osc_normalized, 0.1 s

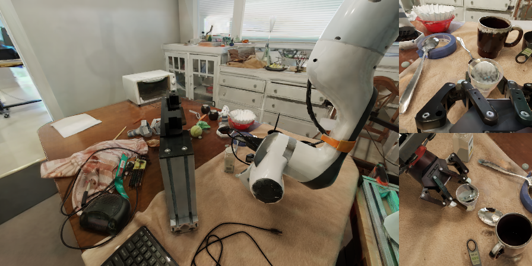R 448 -93 42, 17 -90 -40, -98 -19 1, 47. Camera 380 529 511, 45 -72 -52, -85 -52 -1

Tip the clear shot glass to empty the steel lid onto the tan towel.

[0.001, -0.001, 0.018, 0.000, 0.000, 0.000, 0.83]
